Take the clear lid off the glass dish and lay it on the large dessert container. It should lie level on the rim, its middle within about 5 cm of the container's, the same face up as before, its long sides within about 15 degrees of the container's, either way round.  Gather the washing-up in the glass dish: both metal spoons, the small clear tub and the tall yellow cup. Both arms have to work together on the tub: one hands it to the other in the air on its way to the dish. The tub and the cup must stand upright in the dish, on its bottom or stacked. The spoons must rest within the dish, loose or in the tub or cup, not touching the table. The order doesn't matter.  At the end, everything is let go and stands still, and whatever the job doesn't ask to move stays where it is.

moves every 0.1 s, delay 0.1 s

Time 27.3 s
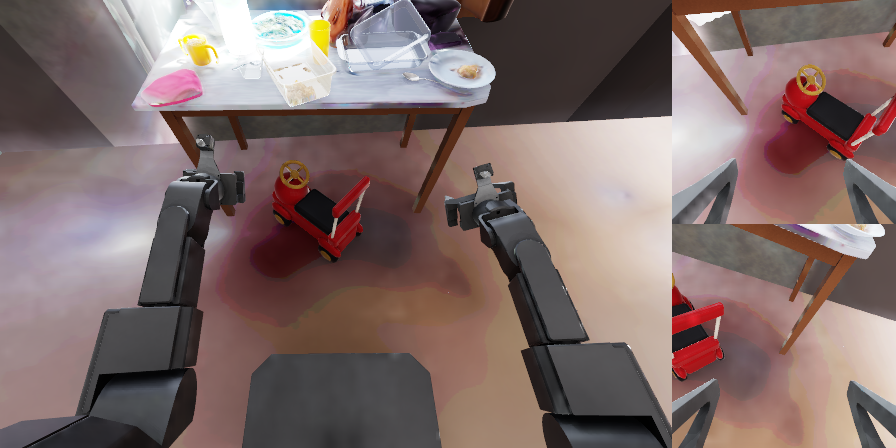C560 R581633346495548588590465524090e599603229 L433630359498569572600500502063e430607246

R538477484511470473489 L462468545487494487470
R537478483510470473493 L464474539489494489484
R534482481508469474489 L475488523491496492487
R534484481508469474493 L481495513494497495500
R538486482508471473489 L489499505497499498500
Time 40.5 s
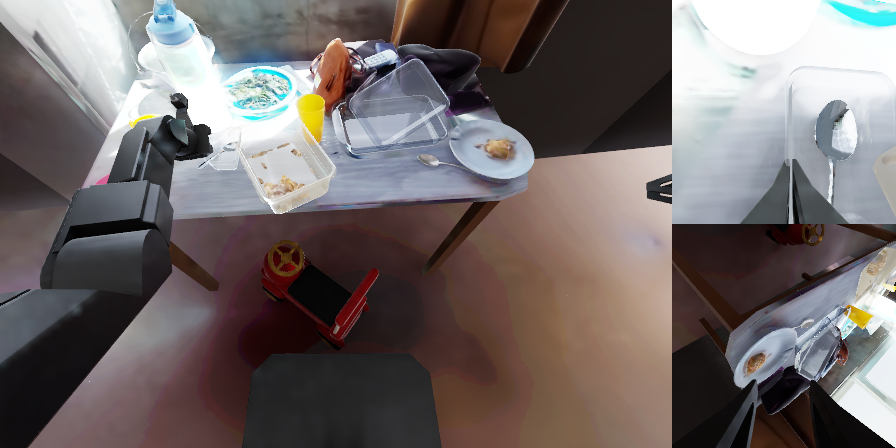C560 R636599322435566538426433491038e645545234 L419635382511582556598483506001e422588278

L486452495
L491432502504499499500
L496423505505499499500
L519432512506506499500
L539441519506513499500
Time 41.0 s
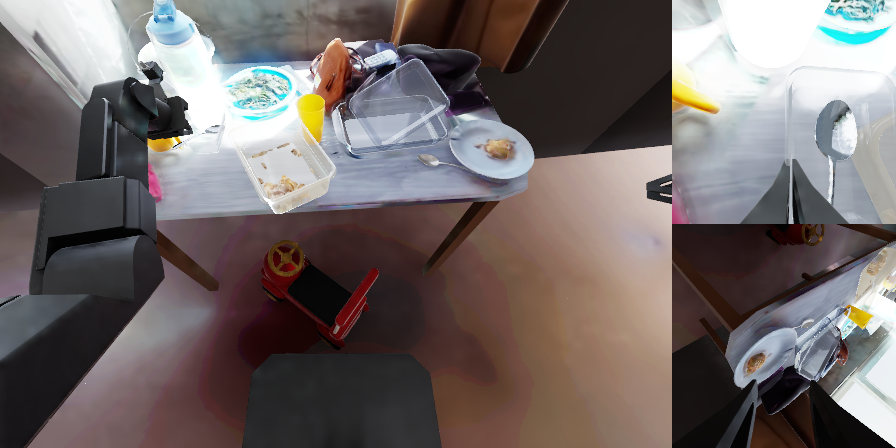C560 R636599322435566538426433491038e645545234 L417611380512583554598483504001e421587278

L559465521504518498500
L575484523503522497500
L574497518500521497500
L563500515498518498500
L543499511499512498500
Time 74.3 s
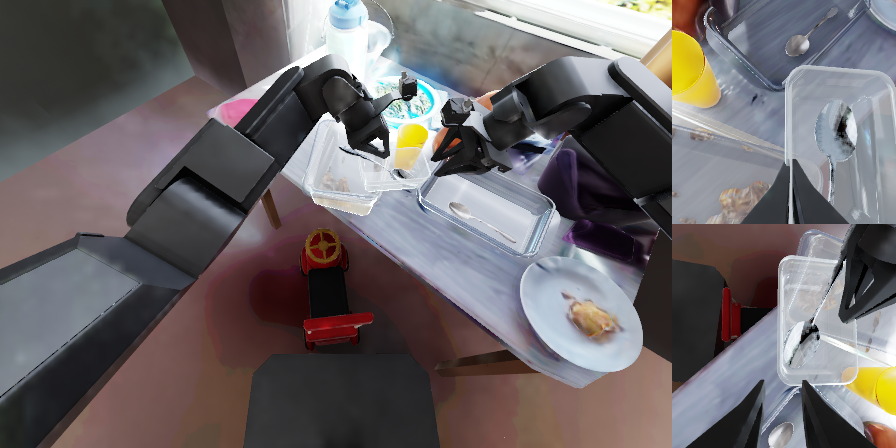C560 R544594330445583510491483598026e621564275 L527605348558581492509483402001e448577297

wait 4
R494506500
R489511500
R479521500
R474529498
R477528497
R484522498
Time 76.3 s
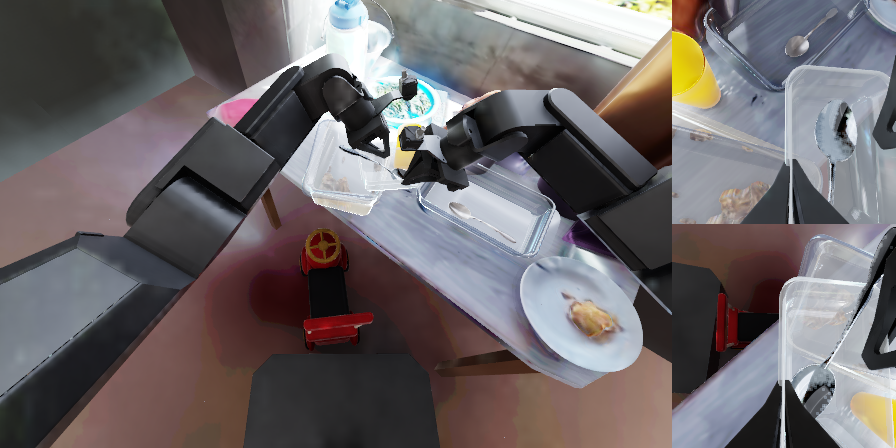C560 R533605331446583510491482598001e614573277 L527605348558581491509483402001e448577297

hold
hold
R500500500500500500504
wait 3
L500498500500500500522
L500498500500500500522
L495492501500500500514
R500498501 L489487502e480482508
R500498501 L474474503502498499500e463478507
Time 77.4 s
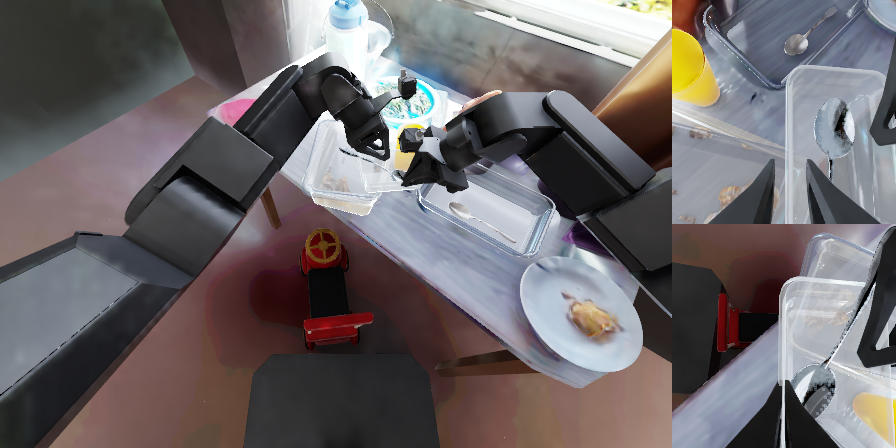C560 R533605330446584510491483598001e614573277 L526602348561579490510480402021e443576297

R500498501 L456468504504497504500
R507499501500502500500 L448475490505489502500
R513501501500504500500 L444486478506482501500
R531505500500509501500 L438496466507482501500e426511453
R548509499500514500500 L439499464506481501500e427499452
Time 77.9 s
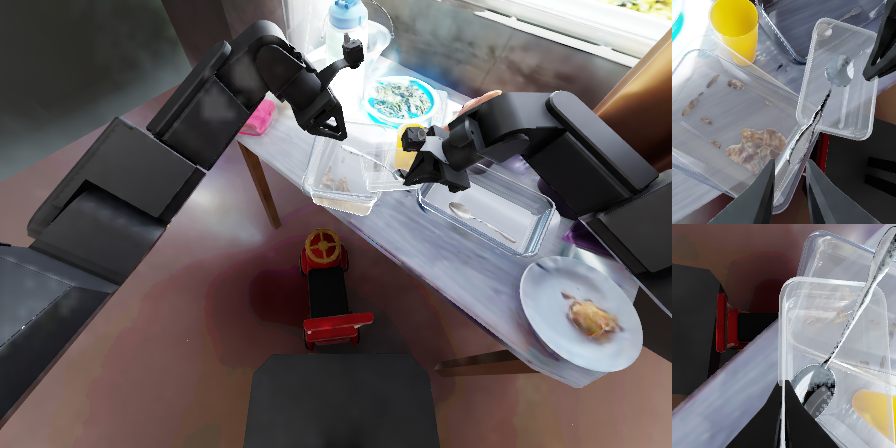C560 R537606331445583513496482598001e617573272 L498594345557581511537486408021e418574287

R563512497499518499500 L437494465508482504500
R566509497500519500500 L443495464507483503500
R569510498500520499500 L451498466505484501500
R569510497500520499500 L455495473505485501500e459485456
R568510498500519500500 L470496480503491501500e470481471
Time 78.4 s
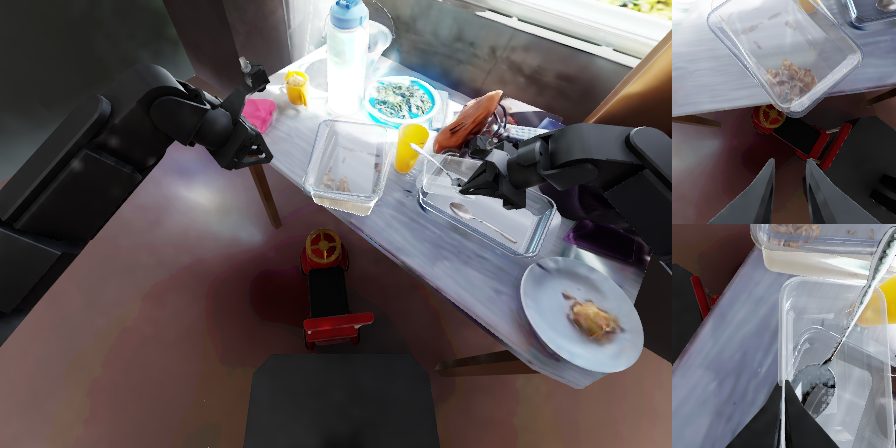C560 R569613331452583530529483594001e630570254 L468591334544581538569497427021e393573265

R570511498500520500500 L480500483501496503500
R572514499499521499500 L498504488
R570516497498520499500 L503505490
R549529498499514499500 L501501496
R531542498499508498500 L500501497e495492500
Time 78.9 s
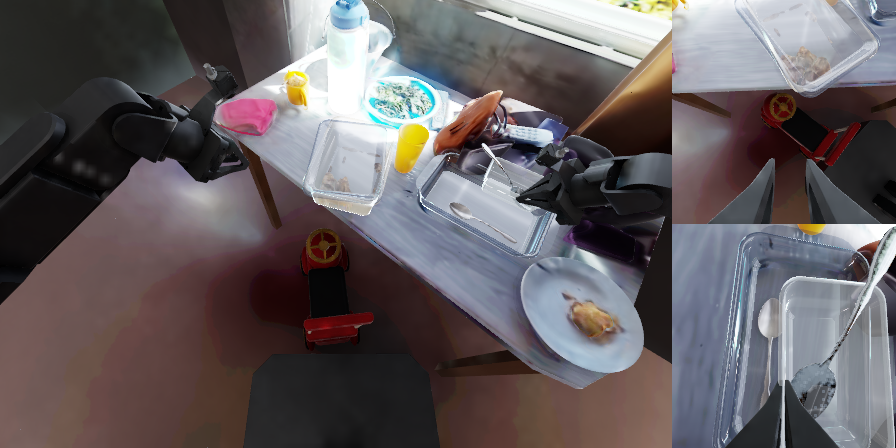C560 R600621331464582544556482581001e636566241 L463591330541582541571500430021e386568259

R510544498498504501500 L501501497e495491500
R501542498498502501500 L500502495
R500531497 L504499498
R500521497 L503500499
R501509498 L503500499
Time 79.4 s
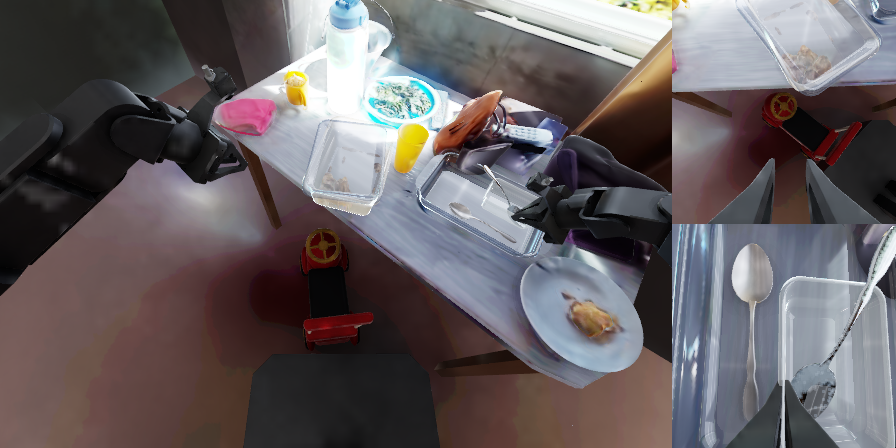C560 R602637331465583544559483579001e634571240 L462591330540582541571500430021e385567259

R500504499 L502500499
hold
hold
hold
hold
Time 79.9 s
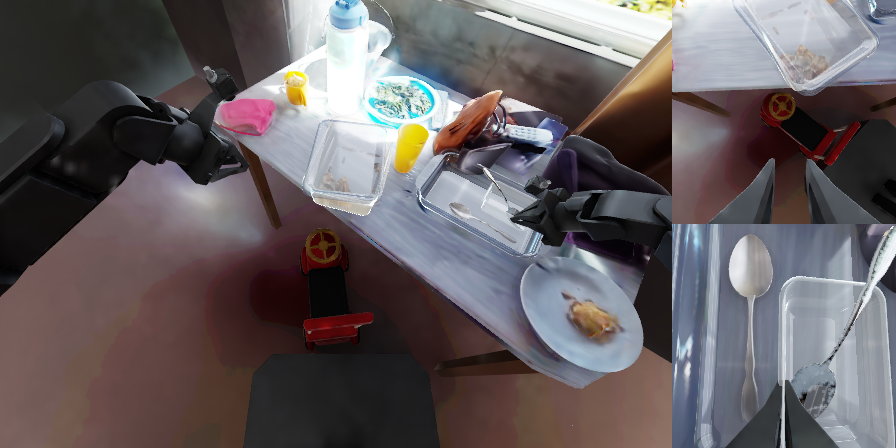C560 R602638331465583544560483579001e633571241 L463591330541582541571499430021e385566259

hold
hold
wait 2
R500499500500500500521
R500498500500500500521
R500491500500500500514
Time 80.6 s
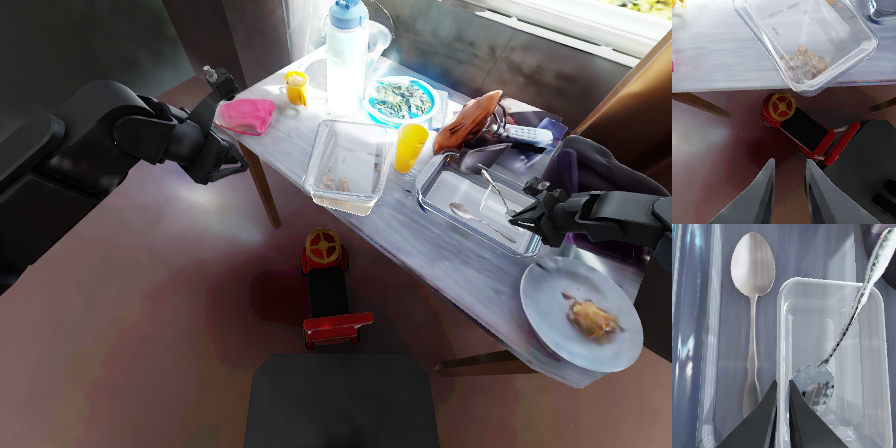C560 R602638331465583544559483579019e634571241 L463591330541582541571499430021e385566259

R500483500
R498463503
R499446505
R485443521504499500518
R469449534504498500518
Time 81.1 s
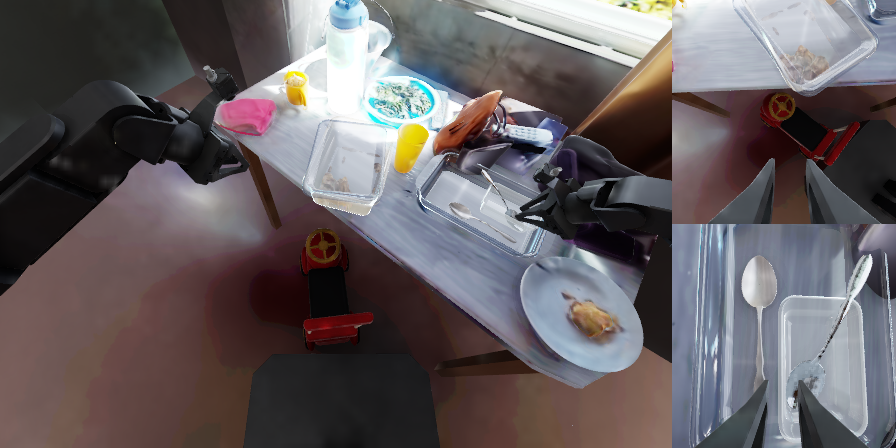C560 R602626331468585541561486578028e634569243 L462591330541582541571499430021e385566259

R451457547504497503527
R445470546502497503519
R445484545499497504524
R450491546497497506515
R453495547495498506521
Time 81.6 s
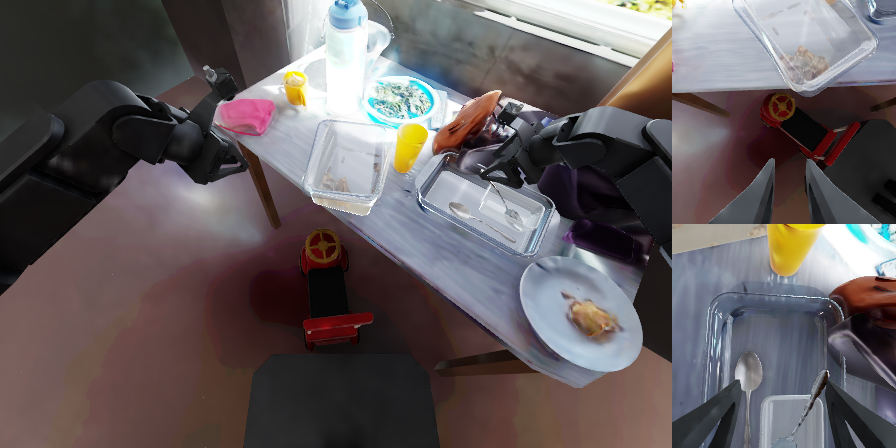C560 R576613354461583540558488580068e623572263 L462591330541582541571499430021e385566259

R454497547495498506515
R457499542495498506518
R463501538495499505512
R478501527496500503510
R489501518497501501505
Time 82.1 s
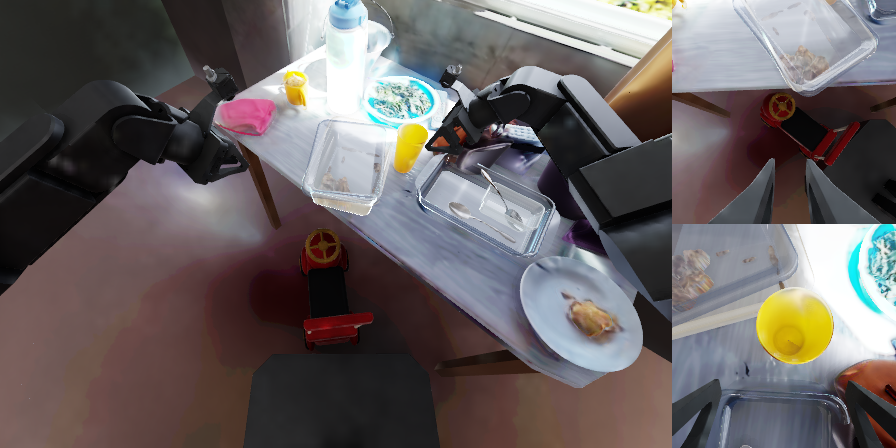C560 R555612373452581532556500583093e607571285 L462591330541582541571499430021e385566259

R498501508
R502500503
R501498501
R500497501
R500497501
R500498501
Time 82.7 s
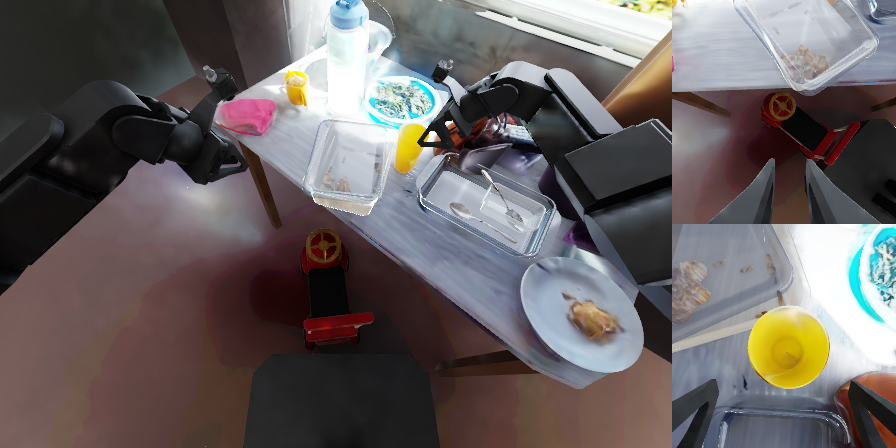C560 R554613375452582532557501582095e603570289 L462591330541582541571499430021e385566259

hold
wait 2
R496505503
R492512506
R486521510
R483527512
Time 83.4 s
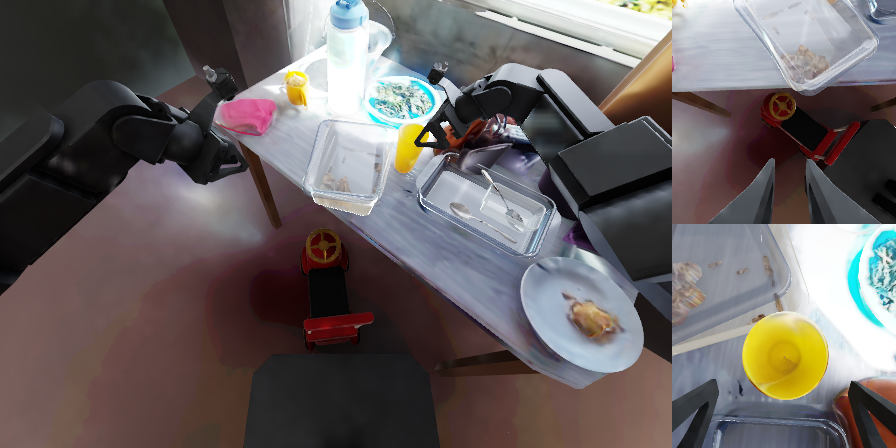C560 R552617377452581533556499583095e600569291 L462591330541582541571499430021e385566259

R486525510
R491520507
R499511504498501499495
R502504501498501499495
R502500501500501500491
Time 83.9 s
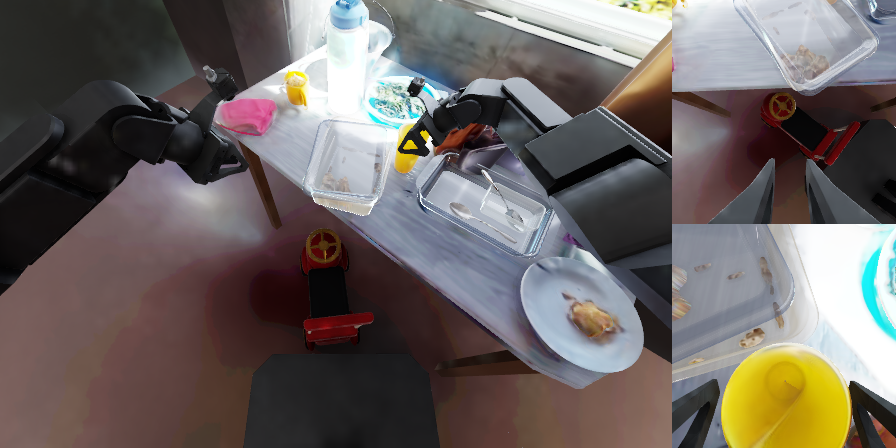C560 R547624381453582532556501583090e593567296 L462591330541582541571499430021e385566259

R501500500500500500491
R501500500500500500491
R501500500500500500491
R501500500500500500491
R501500500500500500491
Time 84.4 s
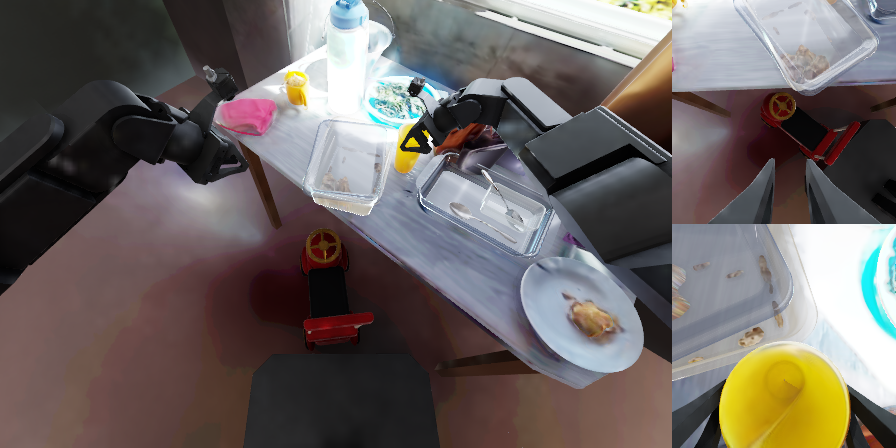C560 R547625381453582532556501583074e593567296 L462591330541582541571499430021e385566259

R501500500500500500491
R501500500500500500495
R501500500500500500495
R501500500500500500495
R501500500500500500505
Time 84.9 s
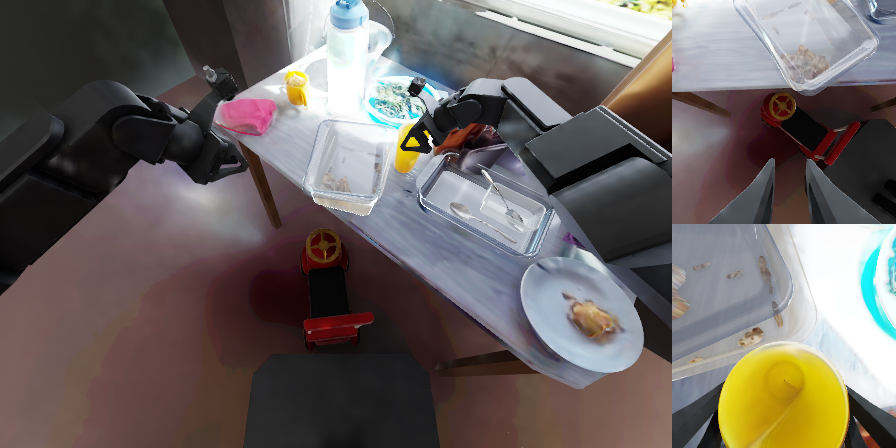C560 R547625381452582532556501583073e594567296 L462591330541582541571499430021e385566259

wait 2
R502492499
R505484497
R509464495
R513445494502501503500
R526450481503500502500
R535460469504499502500
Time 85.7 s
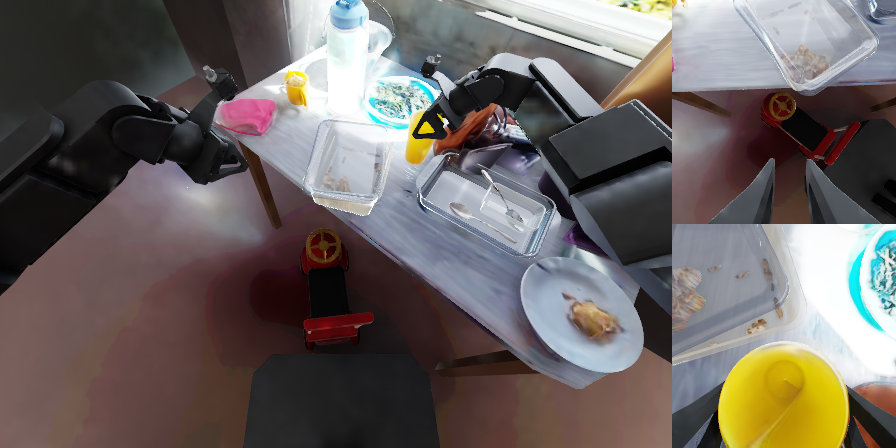C560 R553608377453583530556501583073e602567290 L462591330541582541571499430021e385566259

R546485457
R549498453
R535517462
R523530473e512515470
R507537486e497517486
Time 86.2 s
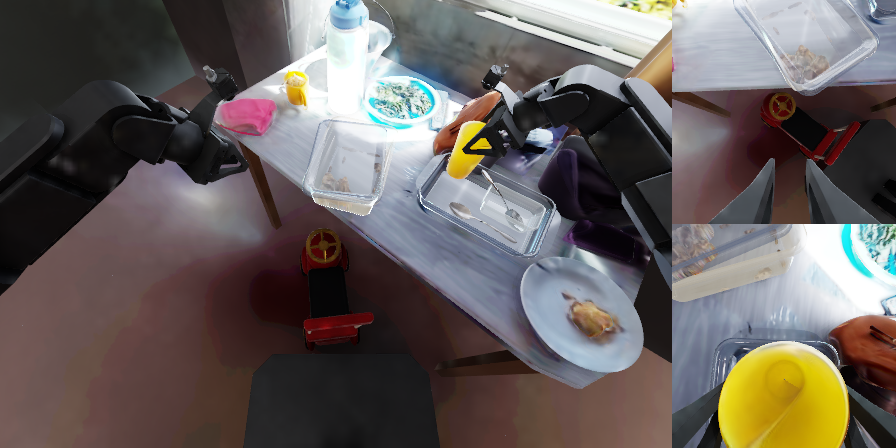C560 R575611360454583532556499583073e618570274 L462591330541582541571499430021e385566259

R500539494
R496528499
R497519498498501502500
R500511497
R499506497
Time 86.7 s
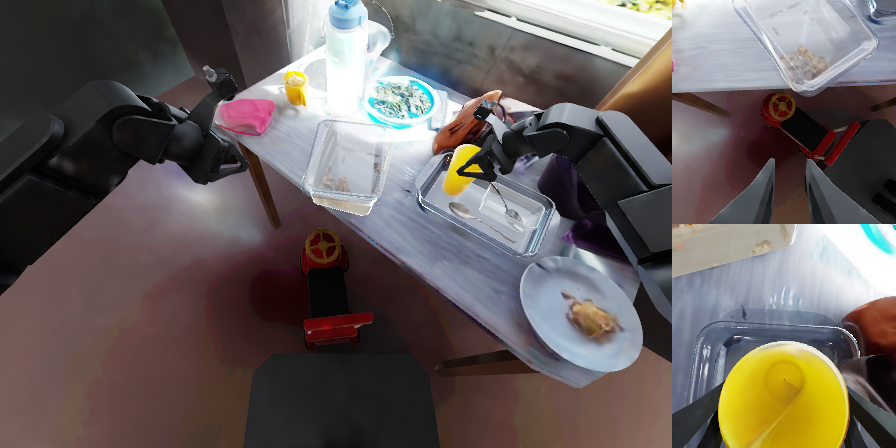C560 R575622359454583532556499583073e617574272 L462591330541582541571499430021e385566259

R497503497
R497503497
R497503497
R497502497
hold
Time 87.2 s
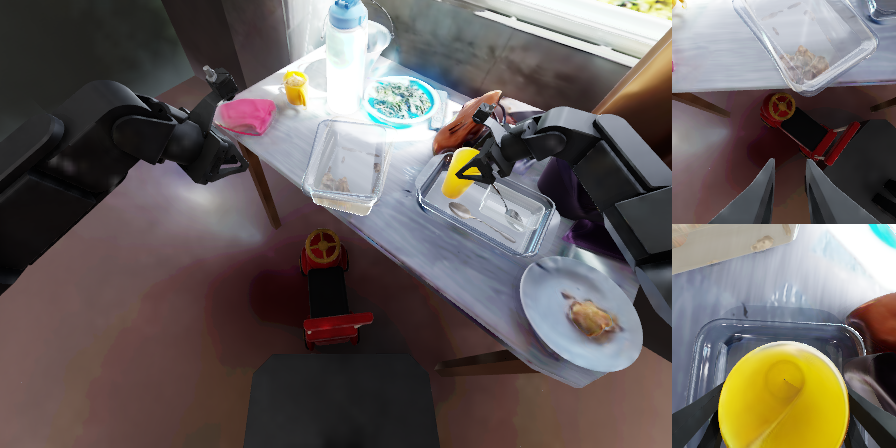C560 R575623358453583532556500583073e616575271 L462591330541582541571499430021e385566259

hold
hold
R500500499500500501523
R500499499500500500523
R504492497500500500515
R507483497
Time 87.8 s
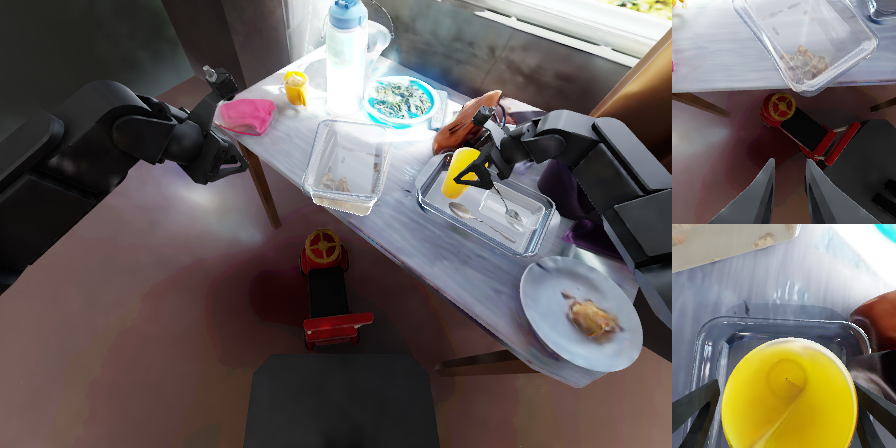C560 R574624357453583530556502583095e618574269 L462591330541582541571499430021e385566259

R517466490
R527454482
R524449468503500498500
R512448458503500498500
R502455451503498498500
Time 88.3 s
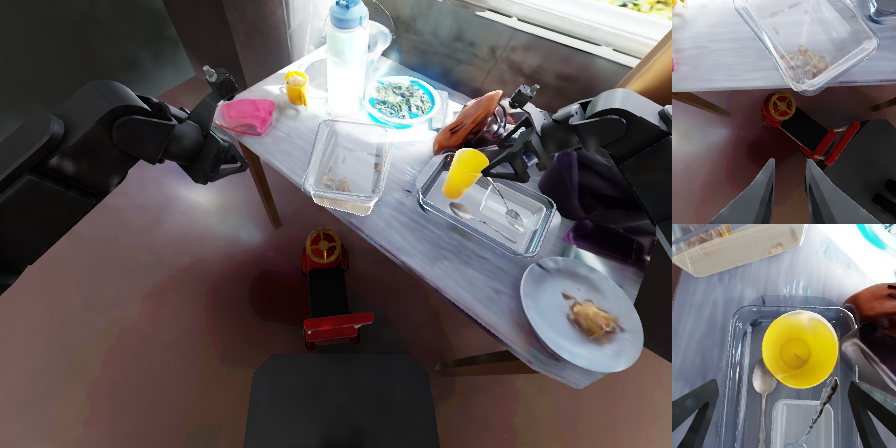C560 R582605345452582530558503581095e627570260 L462591330541582541571499430021e385566259

R497458453503497498500
R498468467503497498500
R498477479503497499500
R499487491e509485493
R500494496e506488497
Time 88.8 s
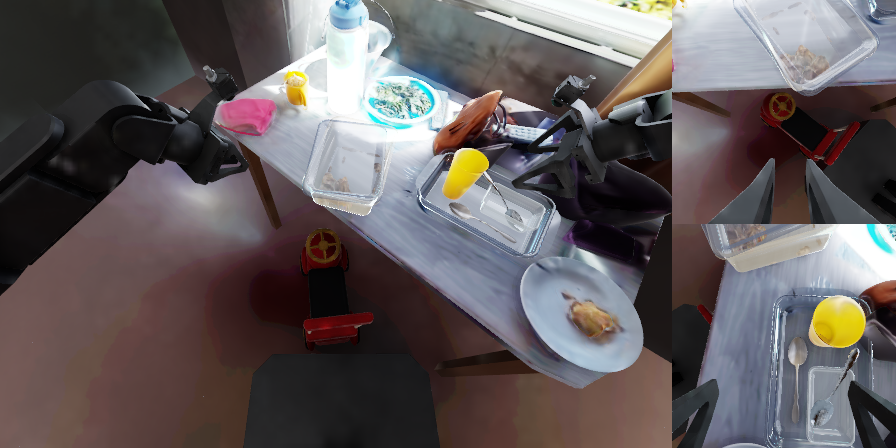C560 R581593330451581532556501583095e636564247 L462591330541582541571499430021e385566259

R503497498
R500497500
R500497500
R500498500
R500497500
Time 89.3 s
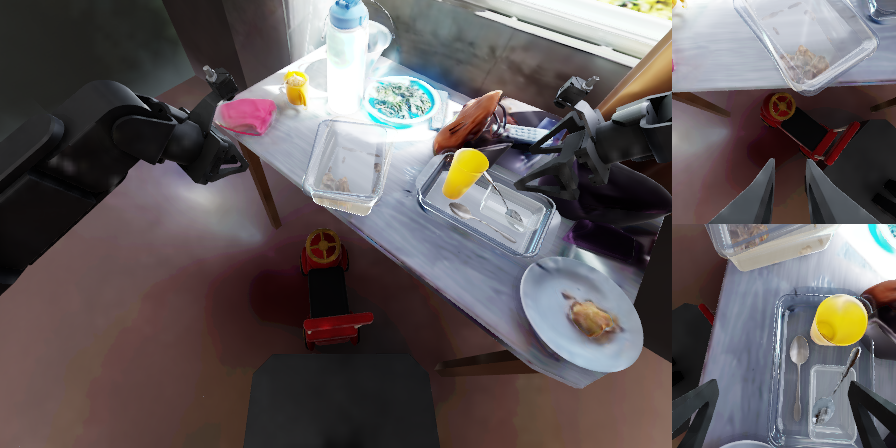C560 R582593330452582531556501583095e637562246 L462591330541582541571499430021e385566259

R501496501
R501497501
R500498501
hold
hold
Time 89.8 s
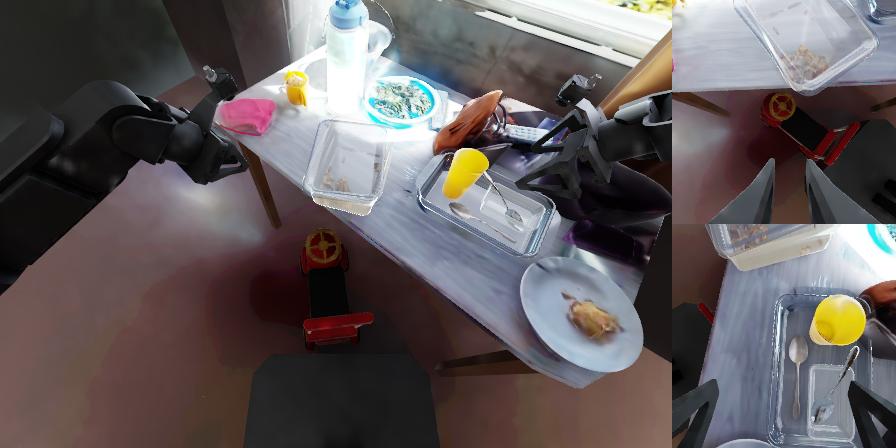C560 R582592330452582531556501583095e637562246 L462591330541582541571499430021e385566259

hold
hold
hold
hold
hold
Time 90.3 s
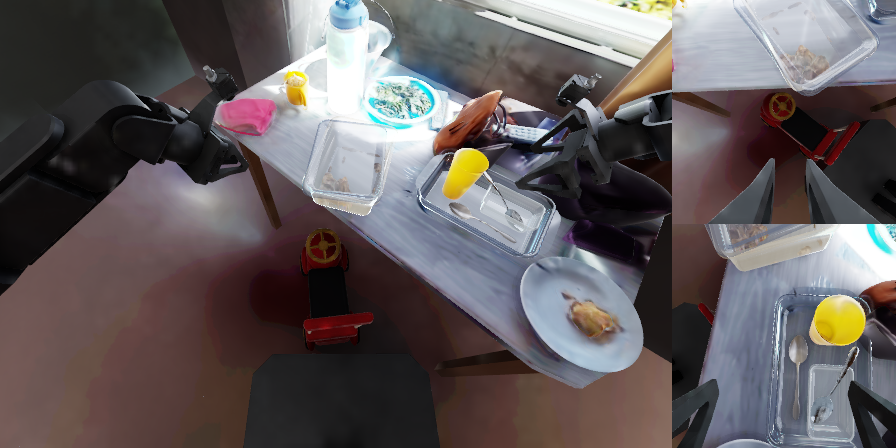C560 R582592330452582531556501583095e637561246 L462591330541582541571499430021e385566259

hold
hold
hold
hold
hold
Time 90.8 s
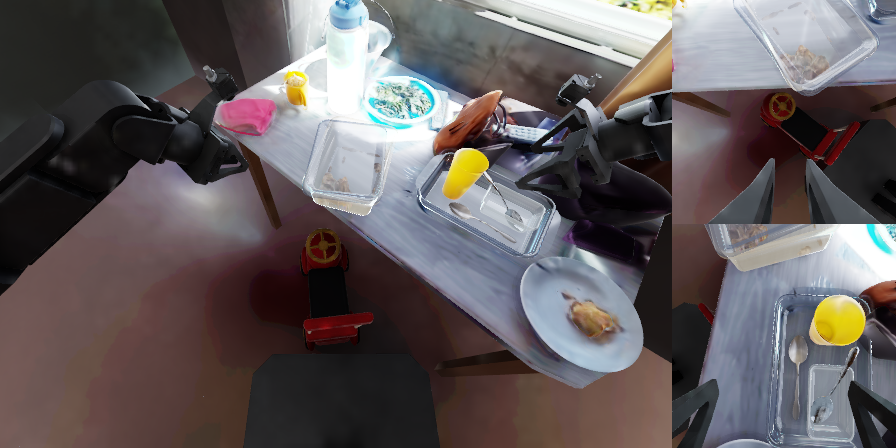C560 R582592330452582531556501583095e637561246 L462591330541582541571499430021e385566259

done
